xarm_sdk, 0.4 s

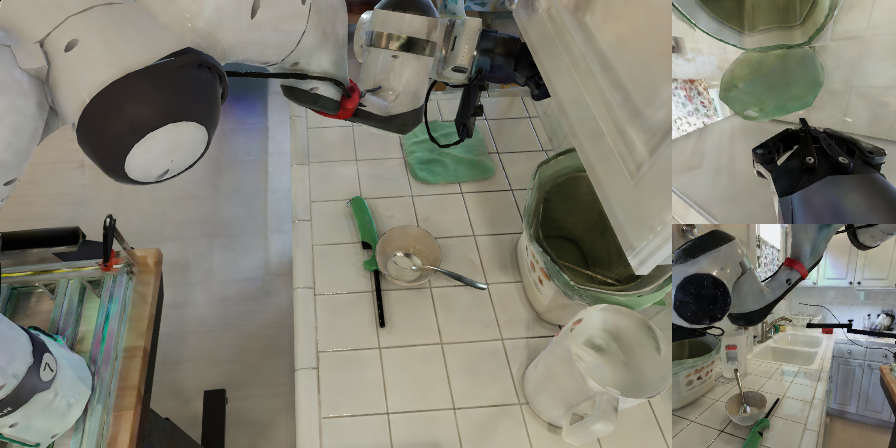R 843 272 393, 91 -41 3, 41 91 0, 0. Camera 416 -238 834, 6 56 -83, 99 -11 0
arm.set_servo_cartesian([843.3, 271.8, 392.6, -1.5, 88.0, -25.4])
arm.set_gripper_position(0)

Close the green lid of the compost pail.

arm.set_servo_cartesian([842.7, 271.2, 395.3, 2.5, 88.0, -21.4])
